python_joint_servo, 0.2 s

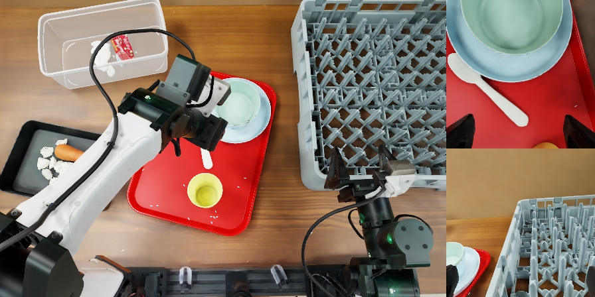R joints -2 0 0 -2 -5 5, 244 -239 193, 100 8 -5, 8 -99 -11, 94. L joints -25 92 69 -44 9 3, 319 56 144, 27 -31 -91, -54 -83 13, 64. Camera 61 27 789, 31 0 -95, -1 -100 0
right.servo_j([-0.031, 0.003, 0.000, -0.037, -0.086, 0.091])
right.gripper.move(0.094)
left.servo_j([-0.444, 1.614, 1.203, -0.769, 0.155, 0.056])
left.gripper.move(0.064)

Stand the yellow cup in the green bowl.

right.gripper.move(0.095)
left.servo_j([-0.516, 1.467, 1.097, -0.848, 0.086, 0.040])
left.gripper.move(0.077)
